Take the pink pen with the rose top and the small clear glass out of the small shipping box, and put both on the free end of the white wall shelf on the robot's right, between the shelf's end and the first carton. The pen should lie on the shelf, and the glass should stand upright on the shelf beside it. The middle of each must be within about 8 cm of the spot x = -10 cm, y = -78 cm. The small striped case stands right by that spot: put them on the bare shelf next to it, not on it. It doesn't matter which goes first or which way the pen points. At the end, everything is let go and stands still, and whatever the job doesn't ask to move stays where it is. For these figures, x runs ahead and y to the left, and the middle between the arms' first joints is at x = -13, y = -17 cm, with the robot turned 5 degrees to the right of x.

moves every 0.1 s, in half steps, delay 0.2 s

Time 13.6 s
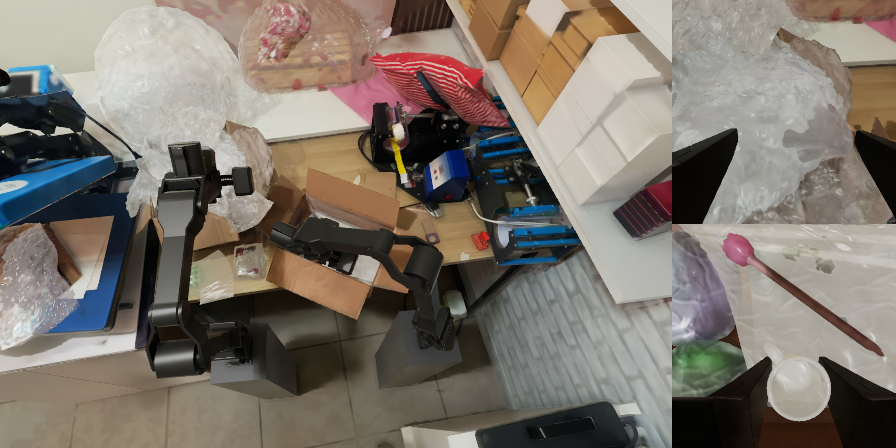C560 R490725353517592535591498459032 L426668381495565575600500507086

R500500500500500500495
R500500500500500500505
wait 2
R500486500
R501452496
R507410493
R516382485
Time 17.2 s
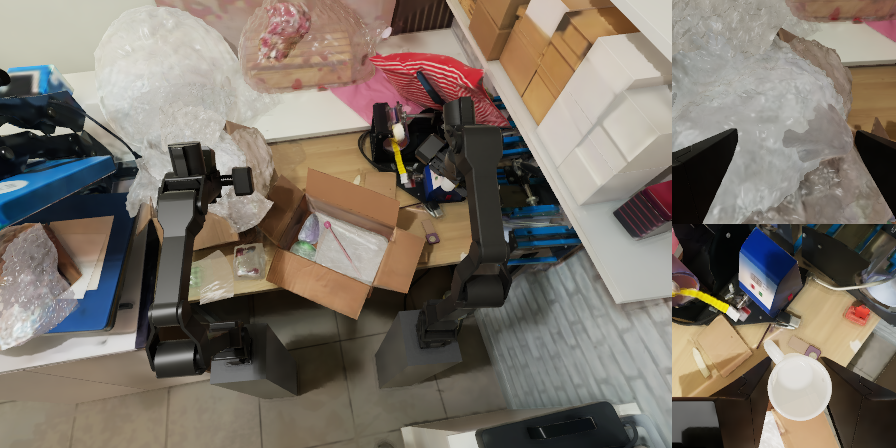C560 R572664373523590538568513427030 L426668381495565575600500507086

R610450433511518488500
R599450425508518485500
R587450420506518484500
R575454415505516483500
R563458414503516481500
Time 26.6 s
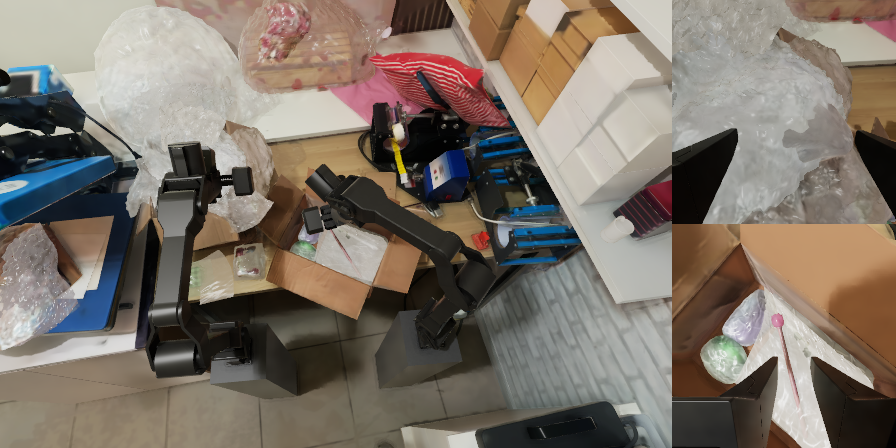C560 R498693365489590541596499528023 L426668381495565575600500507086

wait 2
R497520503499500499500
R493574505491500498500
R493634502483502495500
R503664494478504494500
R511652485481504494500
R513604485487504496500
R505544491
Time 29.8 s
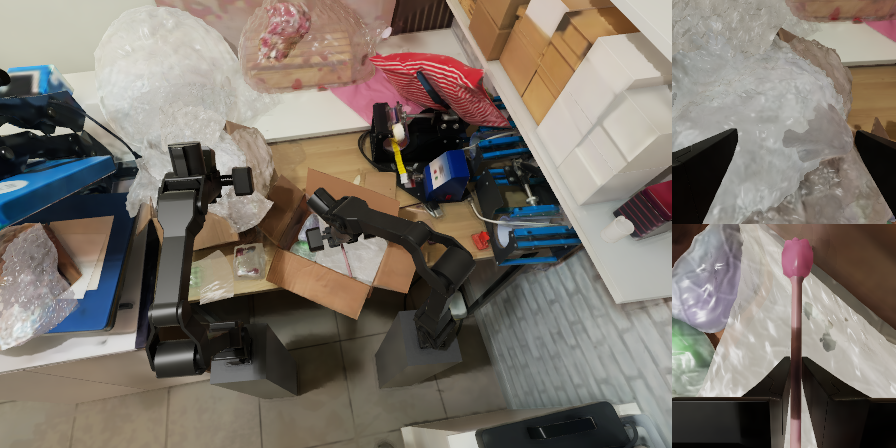C560 R498718364494596527597499526006 L426668381495565575600500507086

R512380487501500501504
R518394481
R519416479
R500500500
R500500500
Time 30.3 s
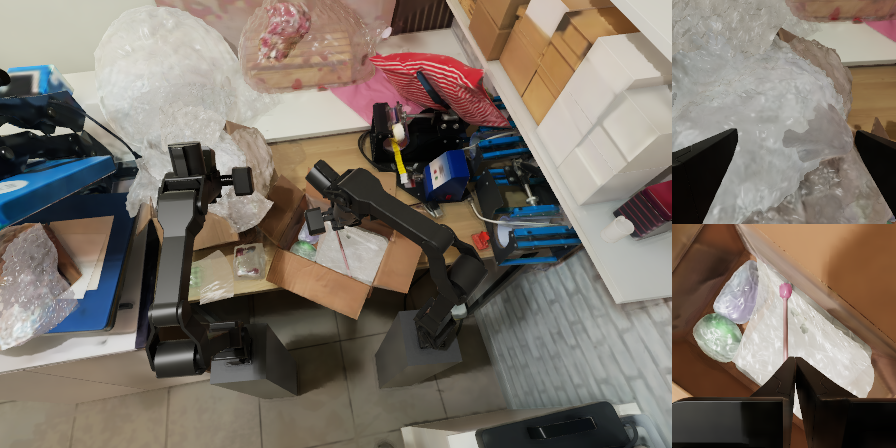C560 R501691361494596527597499526000 L426668381495565575600500507086

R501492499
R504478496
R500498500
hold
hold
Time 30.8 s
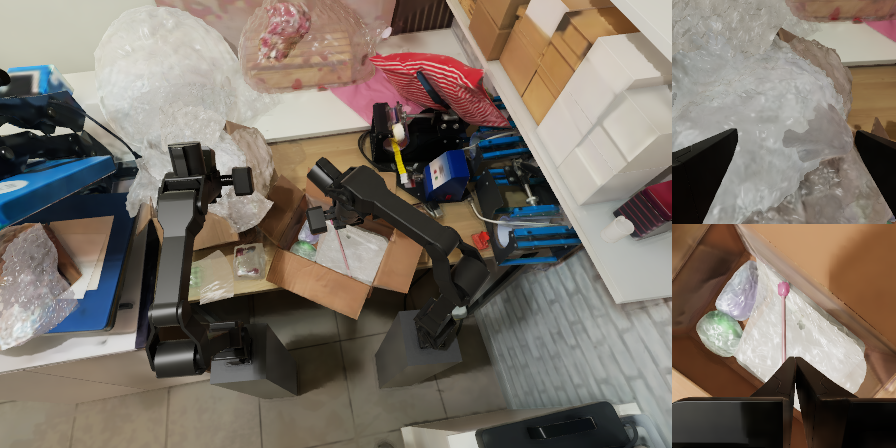C560 R502692361494596527597499526000 L426668381495565575600500507086

hold
R499498501500500500524
R499500499499500499524
R500498500500500500516
hold
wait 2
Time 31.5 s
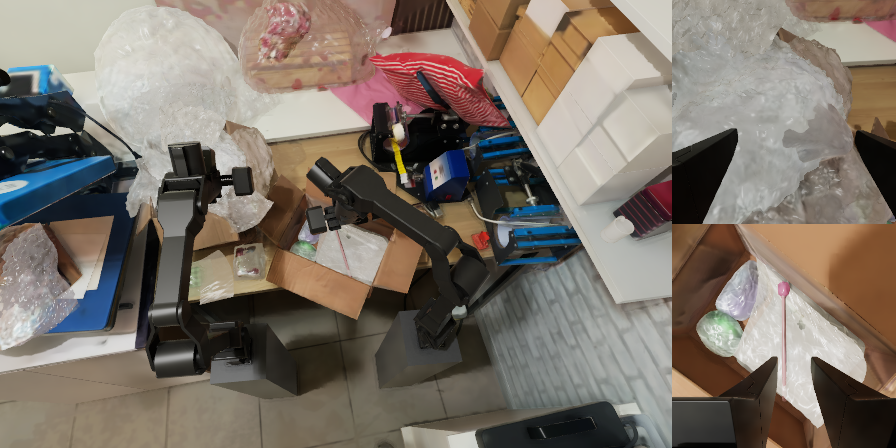C560 R501691361494596527597499526024 L426668381495565575600500507086

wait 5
R497508503
R491532510
R487562518503500500500
R484588521
R487604518504498501500
R492610512
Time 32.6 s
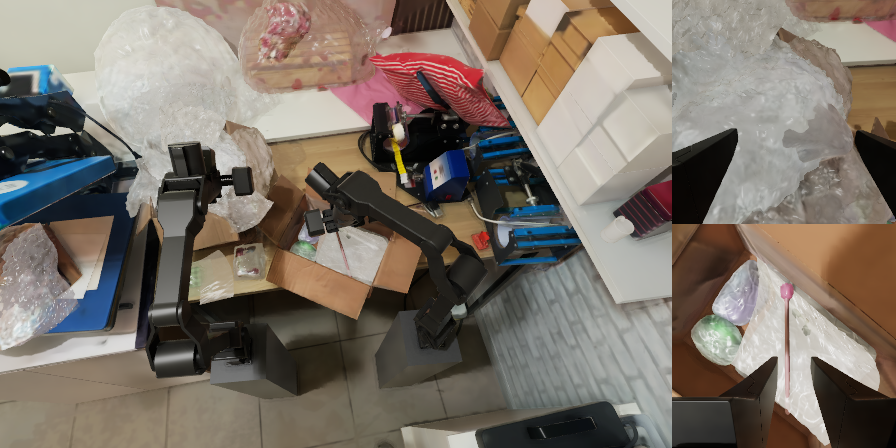C560 R499700363494596528597499525023 L426668381495565575600500507086

R499606507504498501500
R504594501504498501500
R507574498
R507544498
R504518498
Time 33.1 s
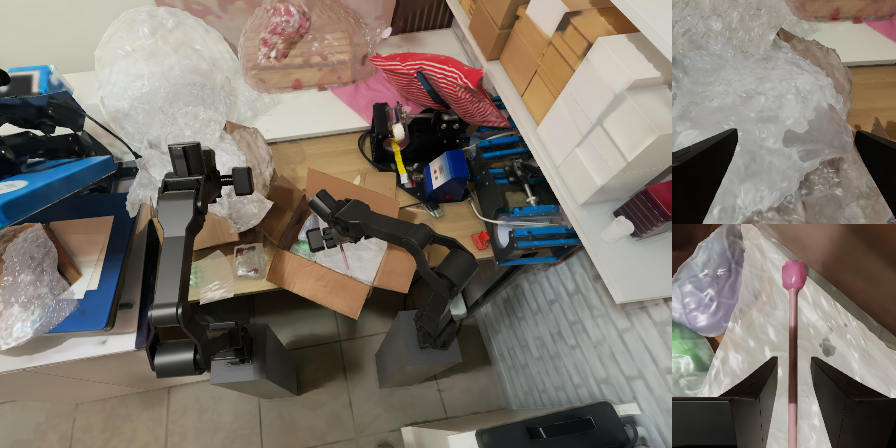C560 R499725365492595531596499527023 L426668381495565575600500507086

hold
hold
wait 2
R501500499503500500494
R500500500503500500494
R500500500500500500489
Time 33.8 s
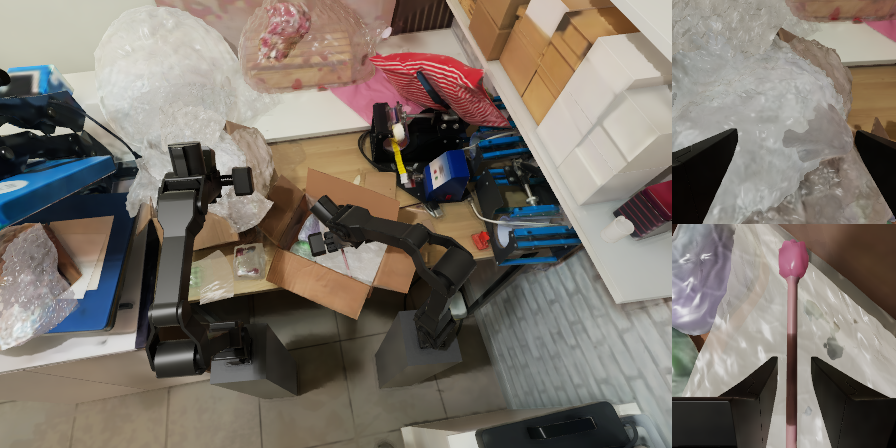C560 R499728364492594532596499527019 L426668381495565575600500507086

R501500501500500500491
R500500500500500500494
R501502499500500500495
R500500500500500500495
R500500500500500500495
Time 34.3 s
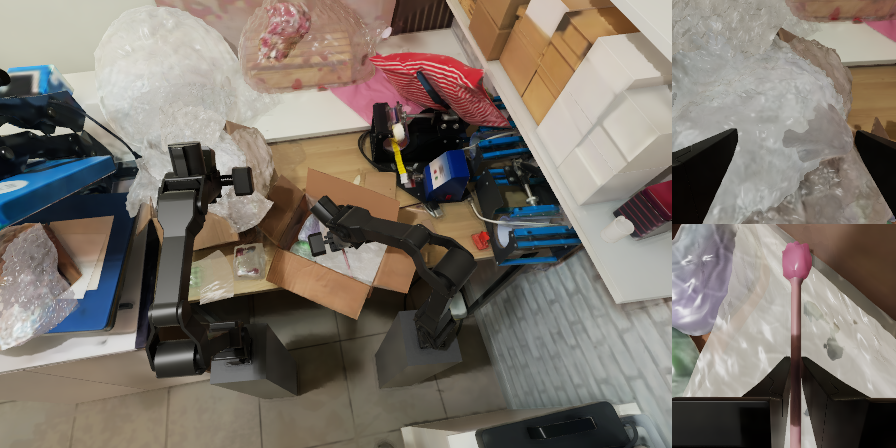C560 R499728364492594532596499527006 L426668381495565575600500507086

R500500500500500500504
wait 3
R499492501
R496468502
R493436502
R490406502
R494388495
R502380486
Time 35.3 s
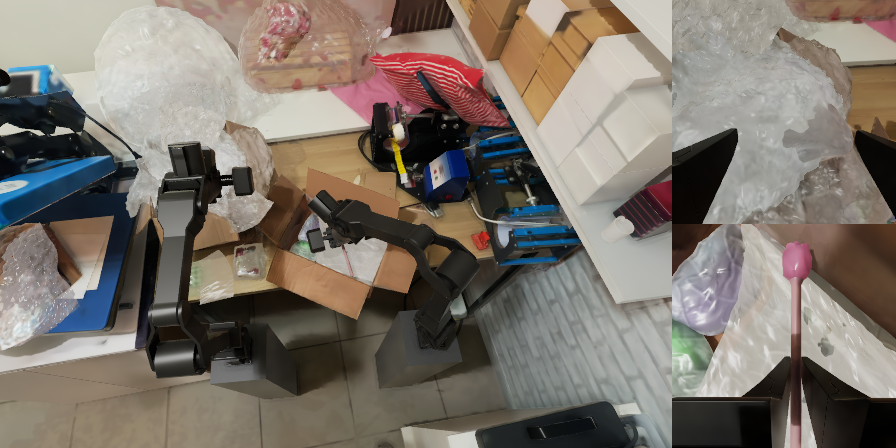C560 R499720365493595532596498527005 L426668381495565575600500507086

R510380480
R517394478
R517416478
R512448484
R504478493
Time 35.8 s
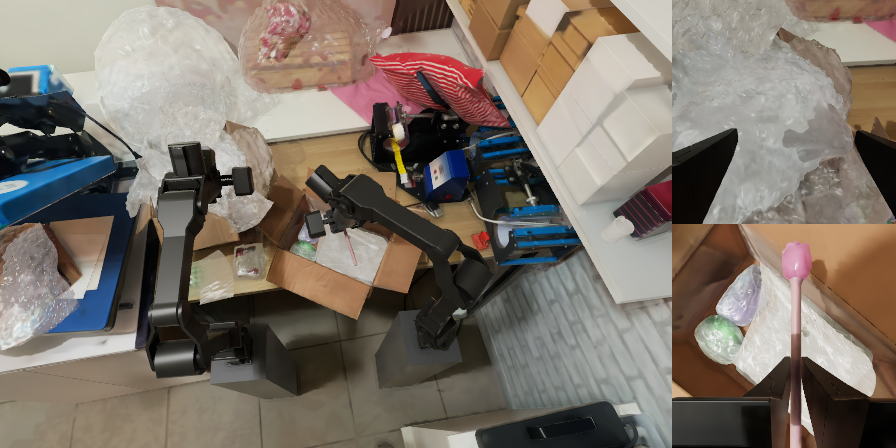C560 R501693361492595532596498527005 L426668381495565575600500507086

R500492500
R499496501
hold
hold
R500496503
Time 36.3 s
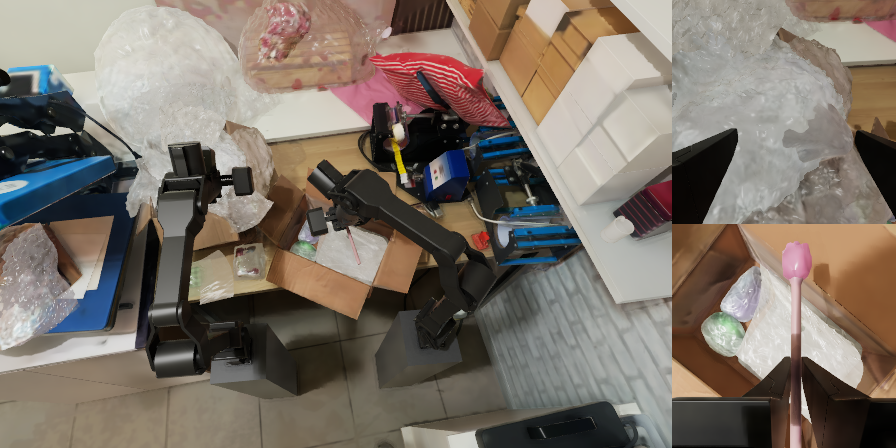C560 R502689359492594532596499527005 L426668381495565575600500507086

R510494509501504501500
R523488519503508503500
R538480527503512503500
R551474533504516504500
R563470538506520505500
R575466542506524505500
R588462540507526504500
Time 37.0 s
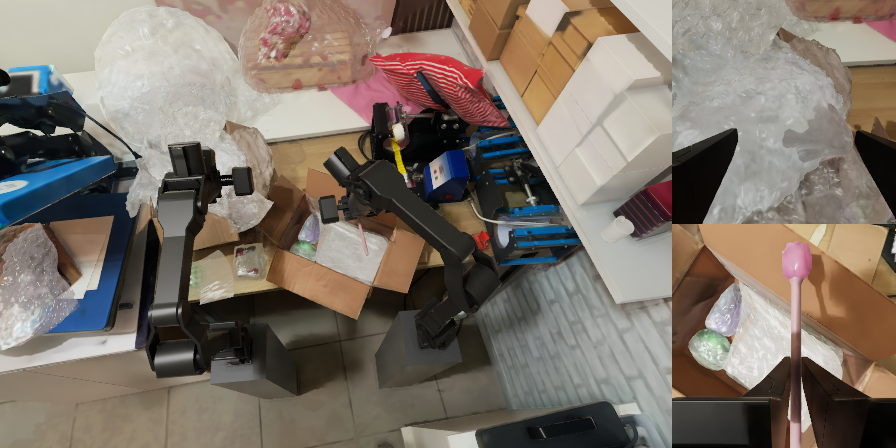C560 R511685366494593535599500517005 L426668381495565575600500507086

R601458535509528505500
R612454529512532505500
R623450523513534504500
R629448510513536501500
R633448497513536501500
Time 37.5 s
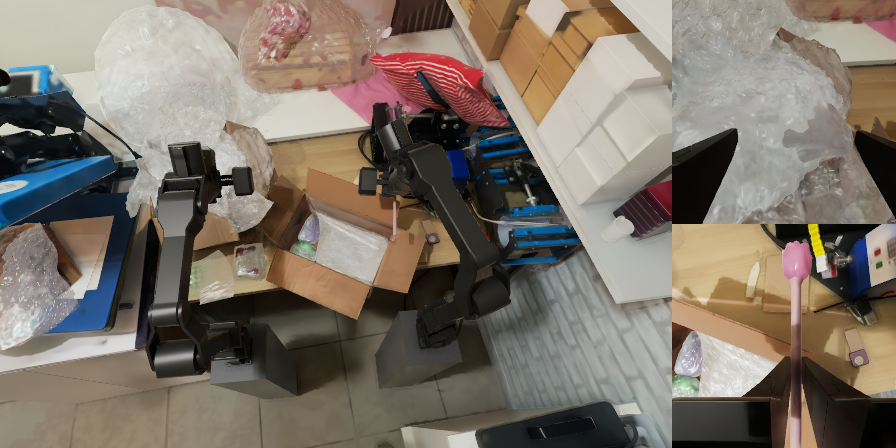C560 R535675375500590543600504492005 L426668381495565575600500507086

R635446483514538499500
R634446469515540498500
R630448453514540497500
R620448439514540494500
R613448427512542492500
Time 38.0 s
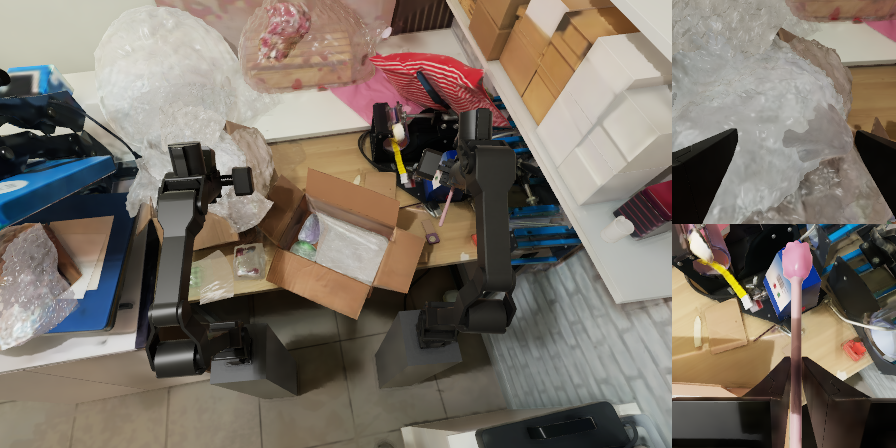C560 R572661370519584550590506456005 L426668381495565575600500507086

R600448418514542491500
R588450410512540490500
R572454406509538487500
R559458403508538485500
R547460402506538487500
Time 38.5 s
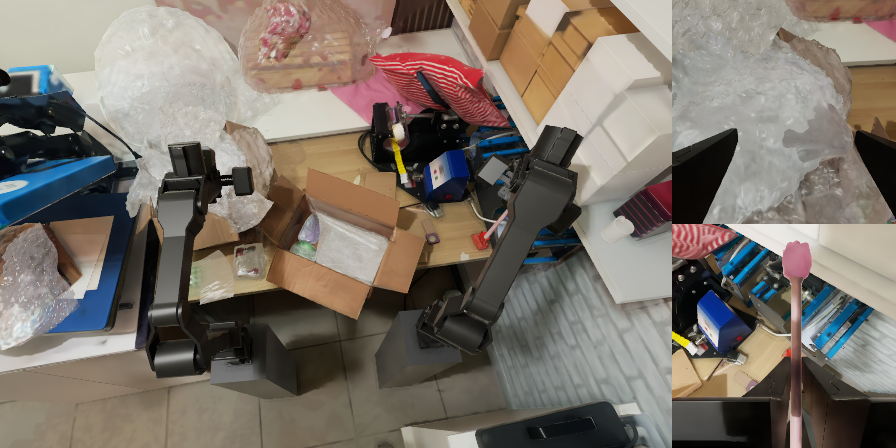C560 R595649351541577548571505430005 L426668381495565575600500507086

R533462405505536488500
R520466410504534487500
R510468417504532487500
R504472425502528489500
R498476434501526490500
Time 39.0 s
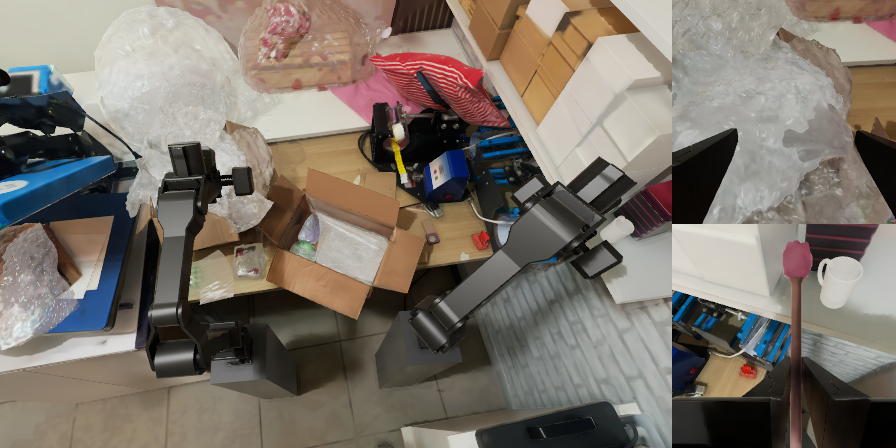C560 R604640327563570535546502411005 L426668381495565575600500507086

R493480445499522489500
R490482455500518492500
R491486465498516493500
R493490475500512494500
R497494486500506497500
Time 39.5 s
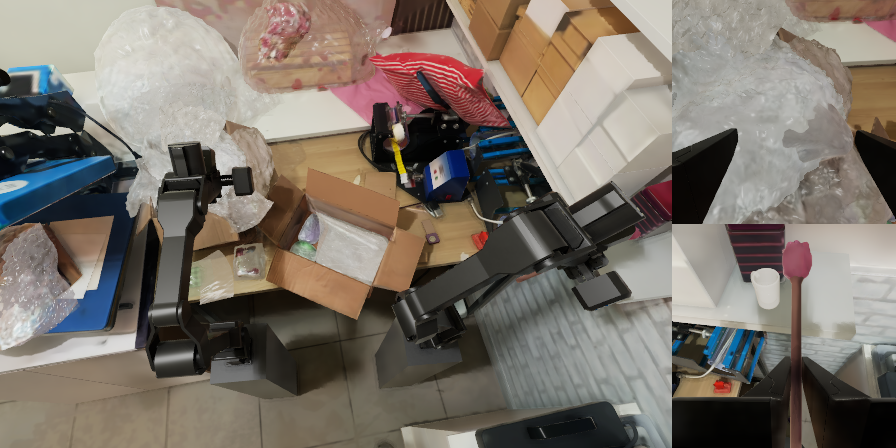C560 R603635313574564521528499404005 L426668381495565575600500507086

R498496493
hold
hold
hold
hold
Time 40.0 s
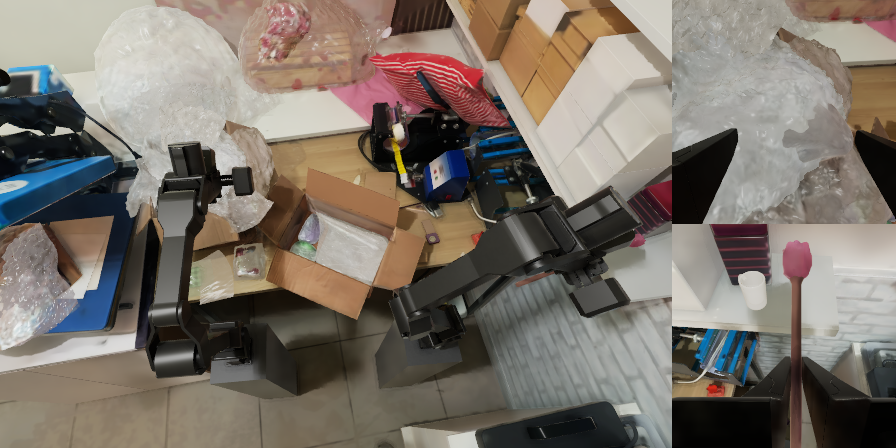C560 R602634310576562517523499403005 L426668381495565575600500507086

R509500502
R534502510497498506500
R569506517494494513500
R599514523491492519500
R620528523491492524500
R630540518493492526500
R629552513494492524500
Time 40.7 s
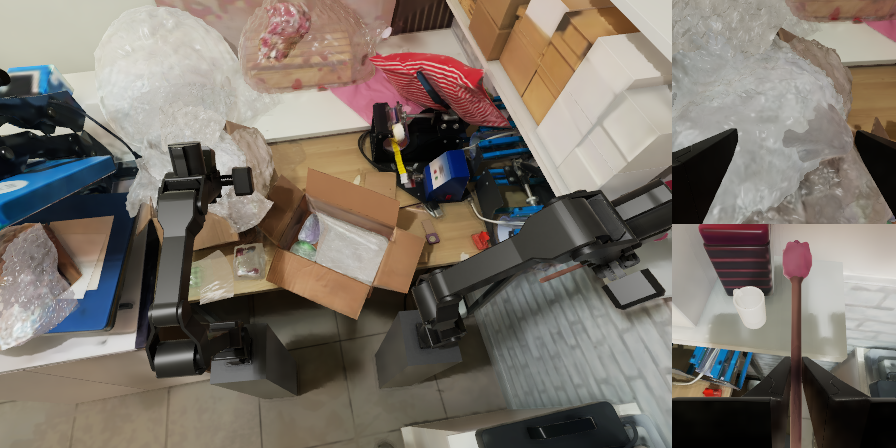C560 R617636313569570517527497404005 L426668381495565575600500507086

R611552506497492519500
R591550502496494516500
R554532500499496510500
R521514500
R504502501
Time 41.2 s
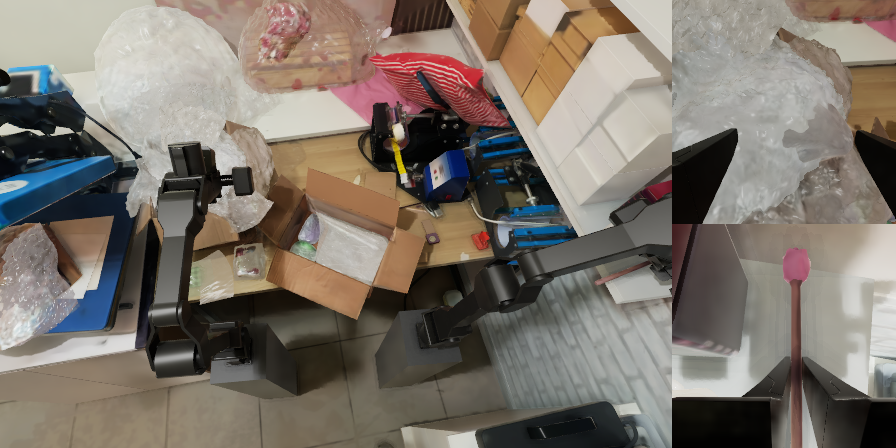C560 R645648315554583518533499406005 L426668381495565575600500507086

hold
hold
hold
R500500500500500500525
R499500501500500500525
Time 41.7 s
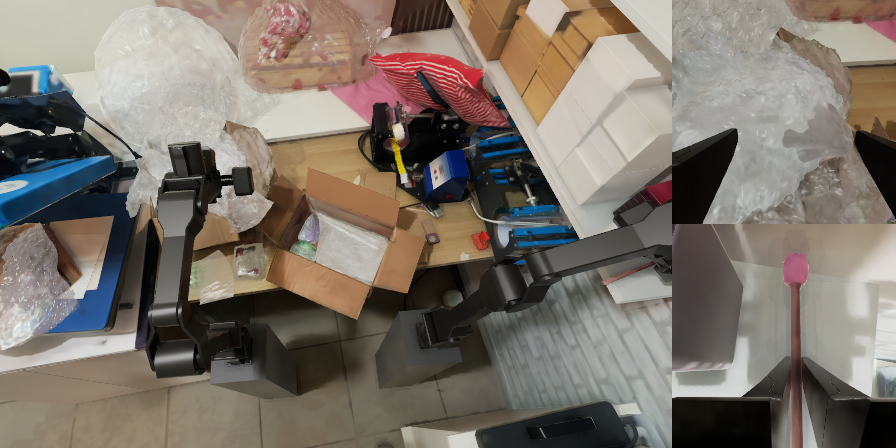C560 R647649315553583518534499406006 L426668381495565575600500507086

R500500500500500500516
hold
hold
hold
hold
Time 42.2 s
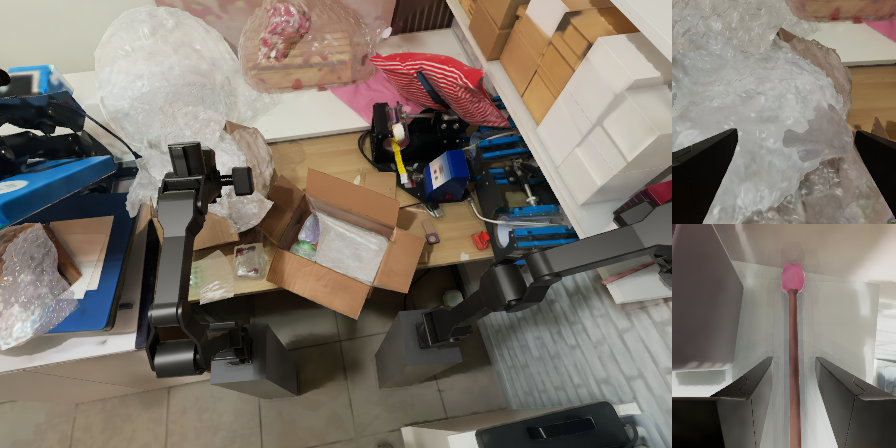C560 R647649315553583518534499406030 L426668381495565575600500507086

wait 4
R484480494503500494500
R448436477509500478500
R415404468513500465500
R422418475510500468500
R463464490504500484500
R491496498
R501504501
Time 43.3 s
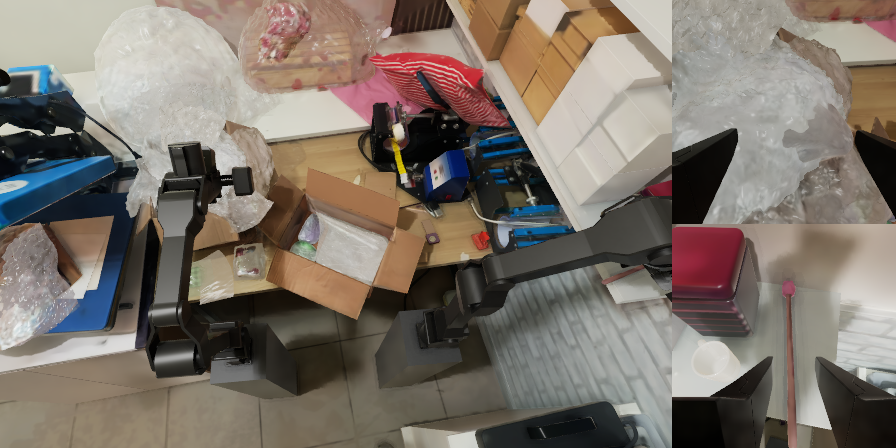C560 R633634310568570523533499406030 L426668381495565575600500507086

hold
hold
hold
hold
hold
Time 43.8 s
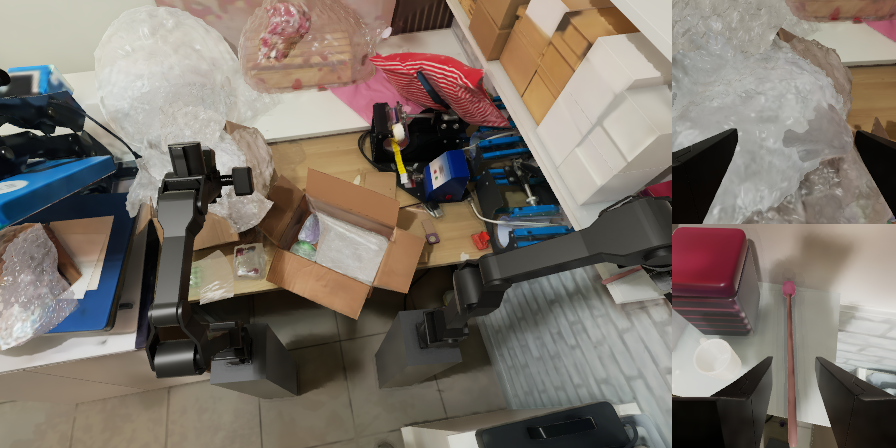C560 R633634310568570523533499406030 L426668381495565575600500507086

hold
hold
hold
hold
hold
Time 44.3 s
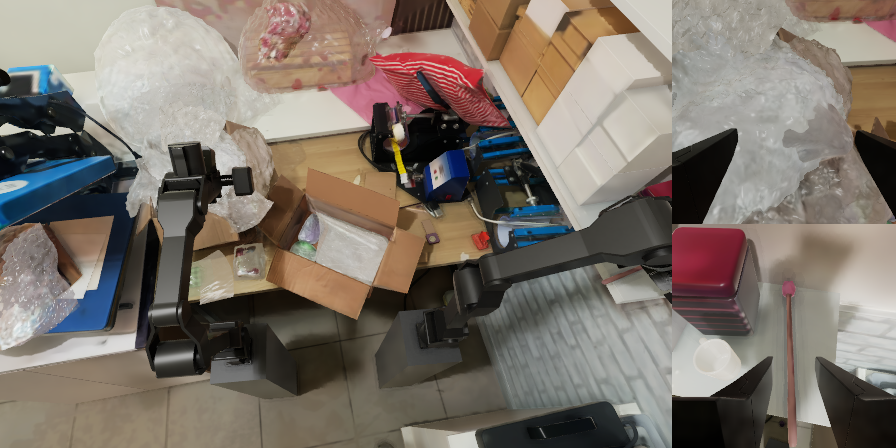C560 R633634310568570523533499406030 L426668381495565575600500507086

hold
hold
hold
hold
hold
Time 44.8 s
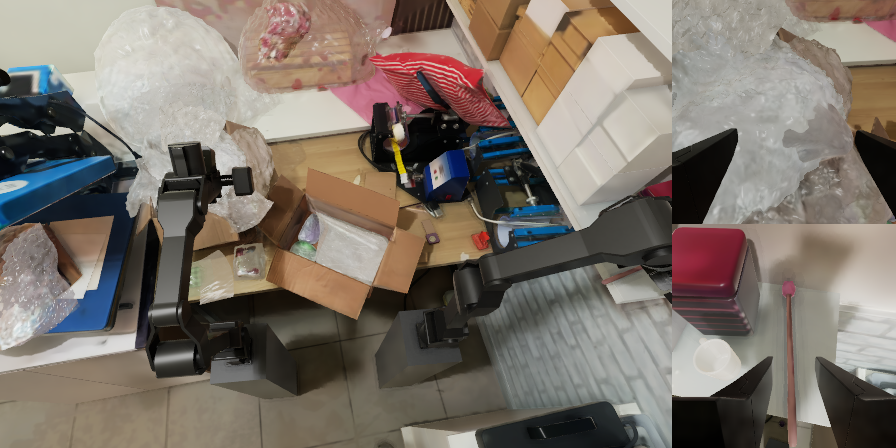C560 R633634310568570523533499406030 L426668381495565575600500507086

done
